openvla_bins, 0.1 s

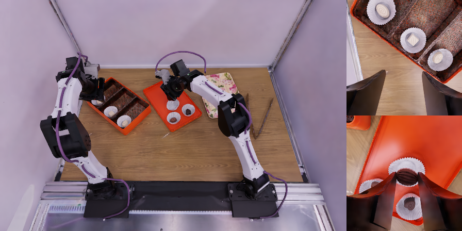R -13 -103 1070, -52 13 84, 51 -74 43, 35. L -359 -78 965, 4 7 100, 100 5 -5, 60. Camera 952, -2 -53 -85

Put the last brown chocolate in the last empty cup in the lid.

128 128 128 128 128 128 88 128 128 128 128 128 128 177
